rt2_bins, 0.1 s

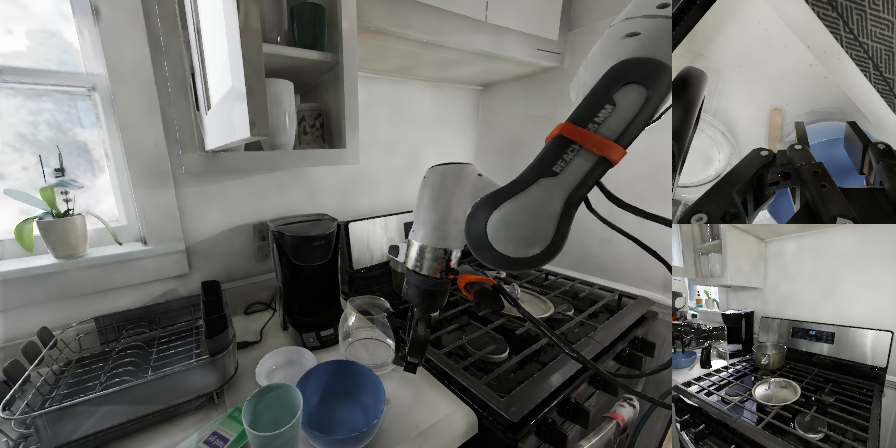R 353 358 129, 4 19 -98, -69 71 11, 34. Camera 53 673 481, 85 -48 -23, -50 -86 -4

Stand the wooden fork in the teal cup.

0 131 129 118 132 120 128 158
